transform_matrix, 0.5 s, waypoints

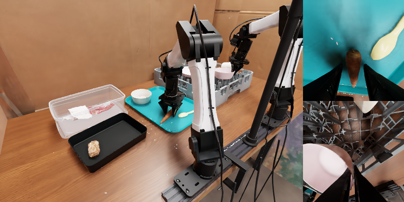R 311 -378 130, 11 7 -99, -73 -67 -13, 4. L 321 116 23, 0 0 -100, -95 -31 0, 49. Camera -173 564 475, 72 -49 -50, -57 -82 -1
right matrix: 0.673 -0.731 0.111 0.311 -0.739 -0.670 0.072 -0.378 0.022 -0.131 -0.991 0.130; gripper: 0.004
left matrix: 0.309 -0.951 0.003 0.321 -0.951 -0.309 -0.003 0.116 0.004 -0.001 -1.000 0.023; gripper: 0.049

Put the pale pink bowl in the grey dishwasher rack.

right matrix: 0.674 -0.730 0.114 0.310 -0.738 -0.671 0.071 -0.377 0.025 -0.132 -0.991 0.130; gripper: 0.028
left matrix: 0.309 -0.951 -0.005 0.318 -0.951 -0.309 0.000 0.117 -0.002 0.005 -1.000 0.021; gripper: 0.009
